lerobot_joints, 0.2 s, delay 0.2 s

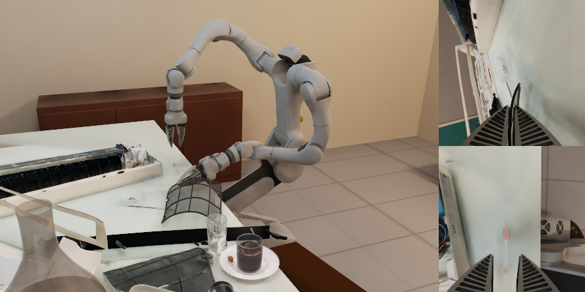R joints 48 -6 -153 -91 -103 31 -48, 516 -155 128, 0 -11 -99, -100 -2 0, 35. L joints 98 5 37 -106 110 45 -29, 569 127 49, 94 21 -26, -29 11 -95, 5. Camera 963 1684 803, -32 -88 -34, -94 34 0
{"right_j1.pos": 48.1, "right_j2.pos": -6.4, "right_j3.pos": -152.7, "right_j4.pos": -91.0, "right_j5.pos": -102.8, "right_j6.pos": 30.5, "right_j7.pos": -47.7, "right_grip.pos": 29, "left_j1.pos": 97.6, "left_j2.pos": 5.0, "left_j3.pos": 37.1, "left_j4.pos": -106.3, "left_j5.pos": 110.0, "left_j6.pos": 45.4, "left_j7.pos": -29.1, "left_grip.pos": 4}

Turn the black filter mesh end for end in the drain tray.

{"right_j1.pos": 48.1, "right_j2.pos": -6.4, "right_j3.pos": -152.7, "right_j4.pos": -91.0, "right_j5.pos": -102.8, "right_j6.pos": 30.5, "right_j7.pos": -47.6, "right_grip.pos": 30, "left_j1.pos": 92.7, "left_j2.pos": 3.5, "left_j3.pos": 40.5, "left_j4.pos": -101.0, "left_j5.pos": 110.8, "left_j6.pos": 52.5, "left_j7.pos": -31.4, "left_grip.pos": 0}
